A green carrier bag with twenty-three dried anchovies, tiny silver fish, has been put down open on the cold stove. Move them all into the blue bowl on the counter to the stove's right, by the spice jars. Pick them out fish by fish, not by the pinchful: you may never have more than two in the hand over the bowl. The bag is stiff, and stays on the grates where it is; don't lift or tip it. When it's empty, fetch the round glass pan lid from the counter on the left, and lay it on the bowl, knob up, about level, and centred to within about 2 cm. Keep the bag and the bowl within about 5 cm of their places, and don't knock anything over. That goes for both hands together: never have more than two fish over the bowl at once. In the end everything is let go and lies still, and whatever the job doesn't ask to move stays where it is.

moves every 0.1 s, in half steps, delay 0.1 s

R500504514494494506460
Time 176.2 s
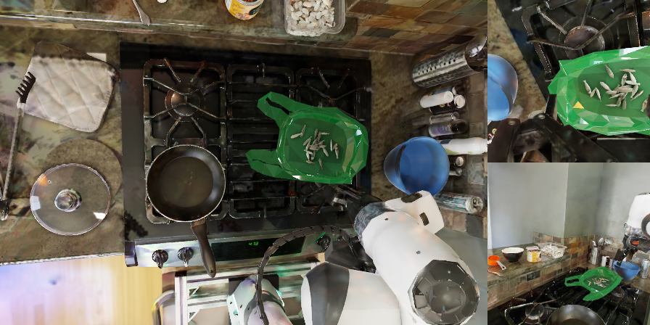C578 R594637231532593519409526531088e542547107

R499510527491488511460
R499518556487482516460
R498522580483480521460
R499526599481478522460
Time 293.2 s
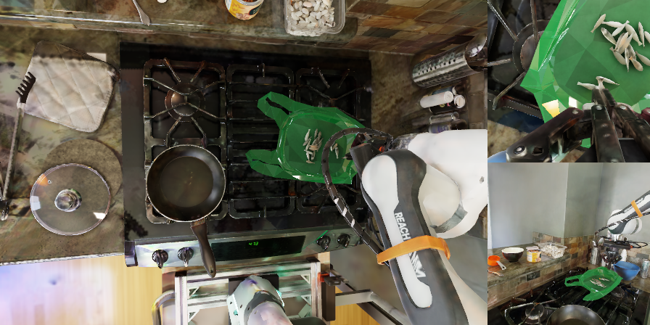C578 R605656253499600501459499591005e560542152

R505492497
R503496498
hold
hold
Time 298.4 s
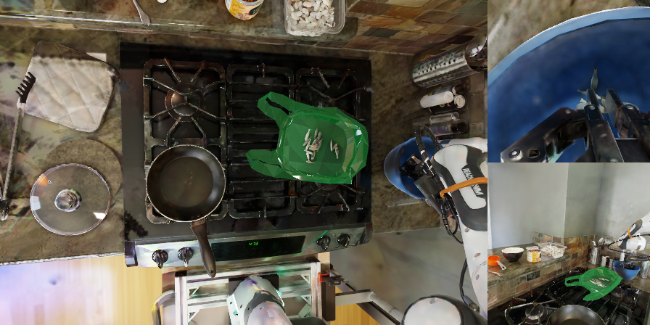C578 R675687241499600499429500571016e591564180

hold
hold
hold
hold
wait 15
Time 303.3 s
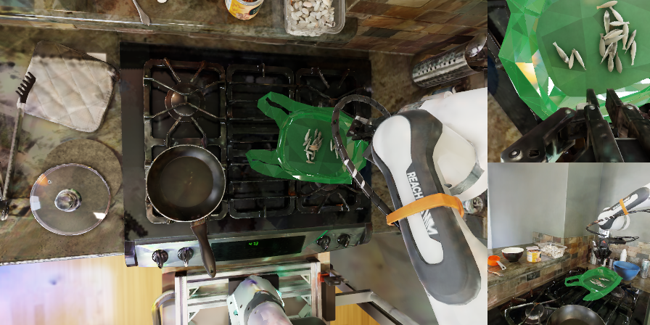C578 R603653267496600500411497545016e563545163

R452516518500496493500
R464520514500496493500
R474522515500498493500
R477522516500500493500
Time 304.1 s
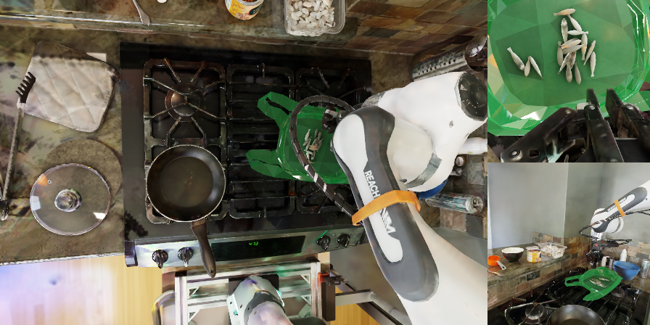C578 R588657271496600500408497540016e560545164

R494522513500502493500
R494522513500502493500
R494522513500502493500
R499518513499504491500
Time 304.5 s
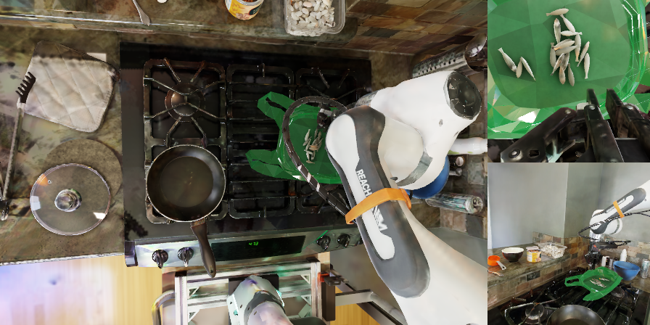C578 R586658272496600500408497539016e560546165

R502516511499504491500
R505512511500504493500
R507510510500502493500
R508510509500502493500
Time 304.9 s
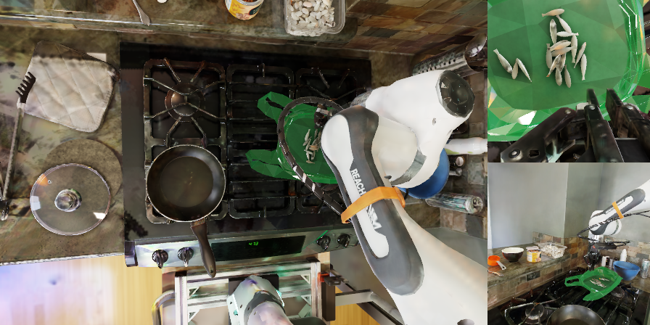C578 R584659272497600499408497539016e560546166

R508510509500502493500
R506510508
R504508507
R503504505
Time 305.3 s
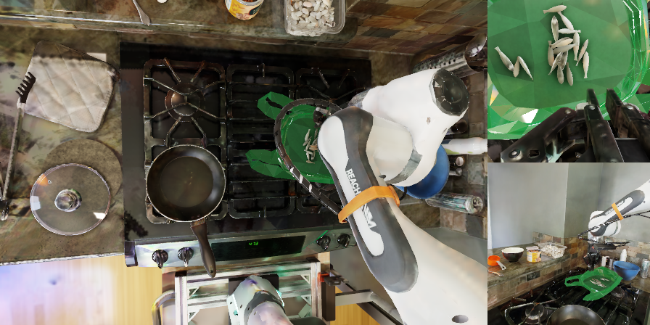C578 R585660273499600500408500540016e560546166

R504500502
R504496502
R504496502
R503496501
R503496501
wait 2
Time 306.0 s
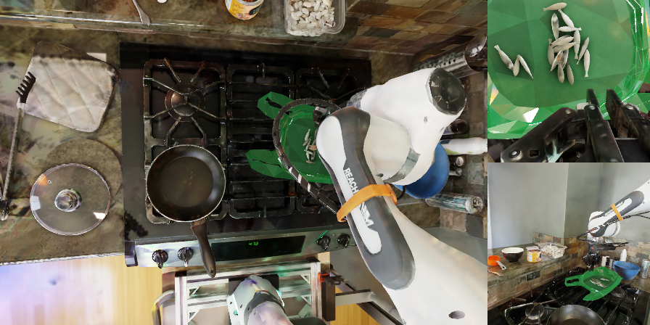C578 R585661274500600500408500540016e560546167

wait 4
R498508489
R497516481
R497540473
R494556470498496501500
R495556474
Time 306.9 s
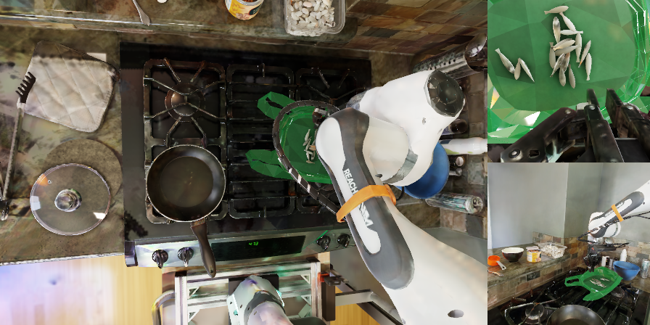C578 R585663272500600499409500540016e560546167

R496554483
R498548489
R501534494
R501532494
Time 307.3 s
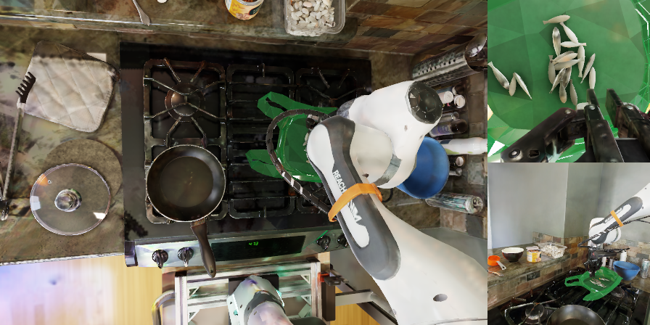C578 R585670270500600498408500540016e560547169

R502528496
R502528496
R501526494
R501520494
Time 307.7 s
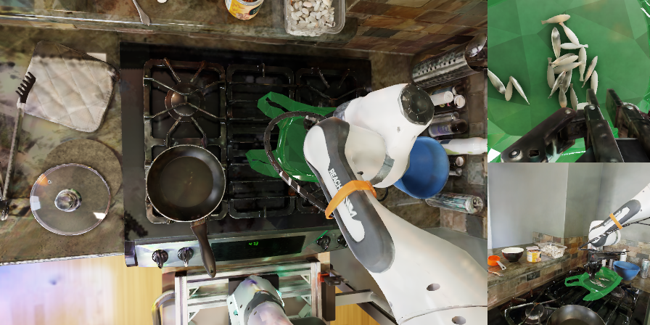C578 R585673270499600498408500540016e561548170

R501514494
R502508496
R502506496
R501510494
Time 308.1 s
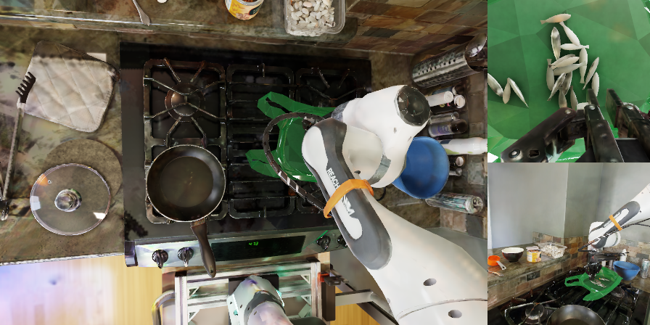C578 R585675270500600498408500540016e561548171

R499512496
R499512496
R499510498
R500510500
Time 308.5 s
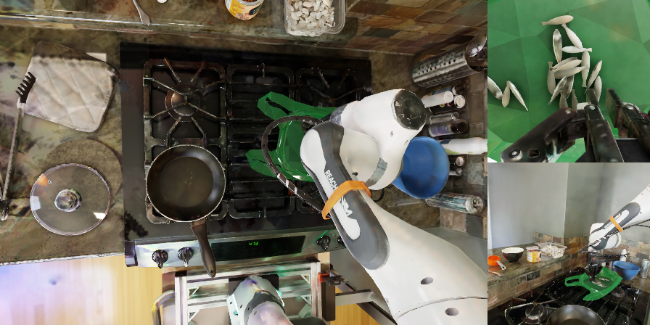C578 R585676269500600499408500539016e561548171

R501508502
R501508502
R500508500
R500508500
R500508500
R500508500
R500506500
R500506500
